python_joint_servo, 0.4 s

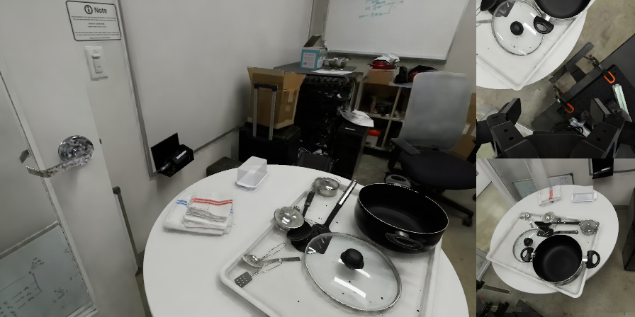R joints -205 -116 117 -89 -90 18, 325 -2 495, -4 2 -100, -69 -73 1, 85. Camera 432 600 604, 61 -64 -47, -71 -70 2
arm.servo_j([-3.579, -2.025, 2.041, -1.545, -1.564, 0.320])
arm.gripper.move(0.085)

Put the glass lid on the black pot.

arm.servo_j([-3.549, -1.886, 2.042, -1.692, -1.564, 0.439])
